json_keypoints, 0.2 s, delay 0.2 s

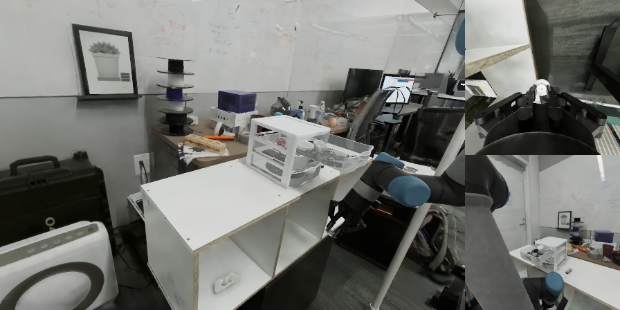R 517 -164 135, 20 33 -92, -98 6 -19, 22. Camera 266 533 653, 71 -59 -39, -61 -79 8
{"arm": {"points": [492.4, -204.1, 245.9, 537.6, -165.8, 139.4, 496.2, -163.1, 131.2]}}

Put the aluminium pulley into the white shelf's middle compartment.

{"arm": {"points": [512.2, -111.4, 186.9, 551.3, -74.1, 79.3, 531.5, -72.6, 74.5]}}
